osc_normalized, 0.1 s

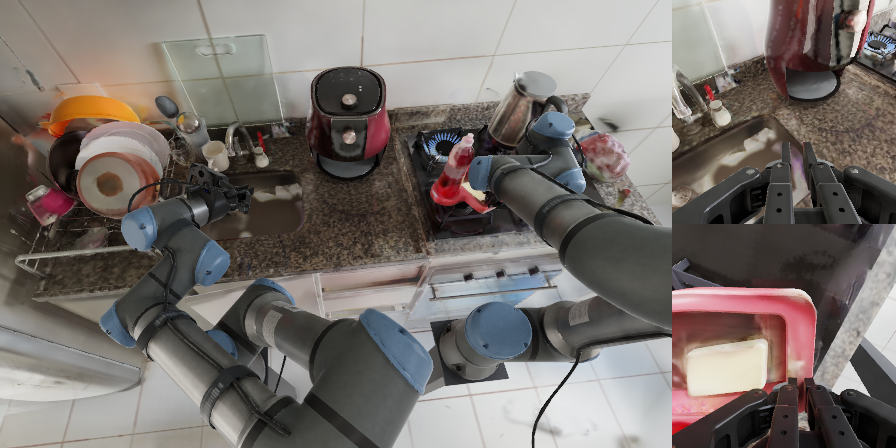R 370 -441 122, -1 13 -99, -93 -36 -4, 6. L 401 231 261, 67 -47 -57, -58 -81 -1, 13. Camera -148 41 968, 51 -3 -86, -10 -99 -2

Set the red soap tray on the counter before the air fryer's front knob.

[0.006, 0.121, 0.001, -0.002, -0.006, 0.042, 1.00, 0.000, 0.000, 0.000, 0.000, 0.000, 0.000, 0.72]
